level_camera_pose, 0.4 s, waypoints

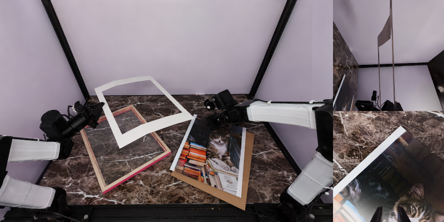R 206 572 542, -23 82 52, 93 3 37, 17. L -280 429 527, 61 -13 78, -13 -99 -6, 1. Camera 671, -1 66 75, 100 1 0
R551643386477582552593503537017 L430607382561487578487401494001

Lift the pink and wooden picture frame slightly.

R535642394471574560591502541018 L415602377552487584486401494000
